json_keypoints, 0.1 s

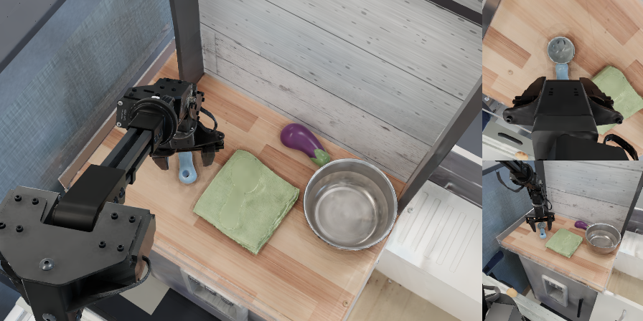R 307 125 43, -1 0 -100, 62 -78 0, 43. Camera 80 -108 778, 33 21 -92, 54 -84 0
{"arm": {"points": [308.6, 125.1, 163.4, 287.6, 149.7, 43.6, 327.2, 100.2, 43.3]}}

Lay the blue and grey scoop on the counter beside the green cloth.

{"arm": {"points": [306.8, 124.7, 157.8, 286.3, 149.5, 37.9, 326.3, 99.9, 37.7]}}
